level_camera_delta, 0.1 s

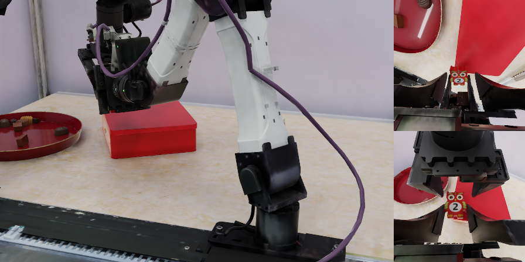R -178 310 1099, -38 21 90, 92 -1 39, 55. L -188 293 1137, -9 97 23, 92 -1 40, 75. Camera 435, 0 32 95, 100 0 0

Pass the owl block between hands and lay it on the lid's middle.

R500500500500500500473 L465483498498500502501
